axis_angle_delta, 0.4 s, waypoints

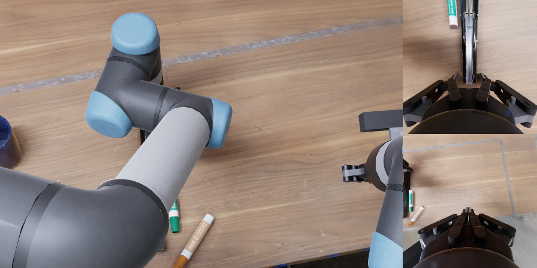R 365 -271 191, 30 -4 -95, -12 -99 1, 1. L 634 62 20, 0 0 -100, 12 99 0, 54. Camera 33 77 1138, 43 -9 -90, -20 -98 0

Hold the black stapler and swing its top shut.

right gripper: 0.0
left position: 0.0 0.0 -0.1; rotation: 0.00 -1.00 0.01 0.5; gripper: 1.4
